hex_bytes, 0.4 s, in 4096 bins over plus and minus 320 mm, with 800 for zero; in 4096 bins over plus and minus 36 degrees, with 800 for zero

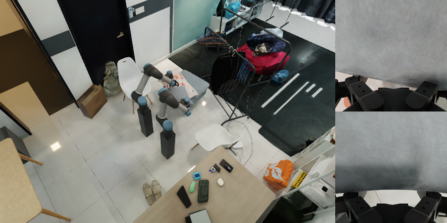R 224 2097 1618, -7 96 26, 97 1 23, 85. L 119 2151 2030, 34 87 -36, -92 22 -34, 85. Camera 2728, 0 80 60, 100 0 0

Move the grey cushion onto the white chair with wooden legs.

78C8367E27EC7FB82F0048667B48547F381C82D015
